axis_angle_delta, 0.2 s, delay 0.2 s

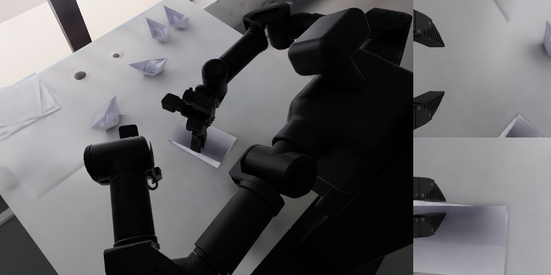R 327 134 56, -3 9 -100, 25 -96 -9, 20. L 345 383 141, 26 0 -97, -56 -82 -15, 76. Camera -79 540 1041, 35 -39 -85, -74 -67 0

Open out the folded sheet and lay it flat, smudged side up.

right position: 0.0 0.0 -1.2; rotation: -0.77 0.54 0.33 0.2; gripper: 1.9
left position: 0.0 0.0 0.0; gripper: 7.6
